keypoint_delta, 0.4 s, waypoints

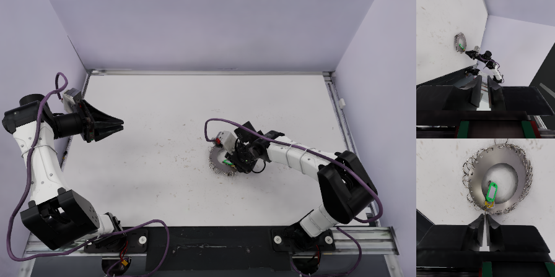R 116 894 417, -36 91 19, 48 1 88, 2. L -247 611 418, 78 36 51, 25 -93 28, 13. Camera 946, 0 86 52, 100 0 0

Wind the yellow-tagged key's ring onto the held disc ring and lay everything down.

R500504501495500488507500510 L500500500499504499501496501
